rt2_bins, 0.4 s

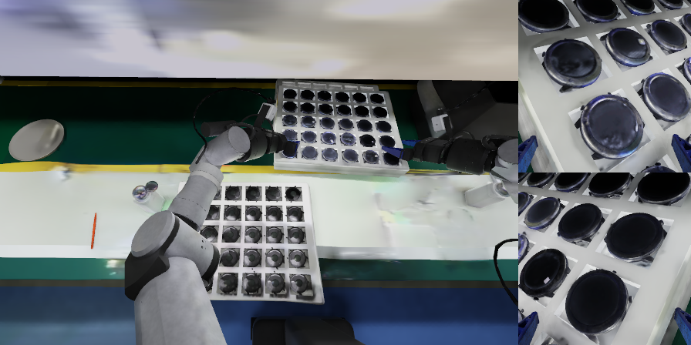R 569 -253 112, 62 57 -54, 46 -82 -33, 103. L 594 106 113, 55 -64 -54, -56 -76 33, 103. Camera 152 199 740, 44 -1 -90, 0 -100 1

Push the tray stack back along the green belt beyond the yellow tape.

0 123 117 129 128 138 118 0 125 140 130 128 137 137 0
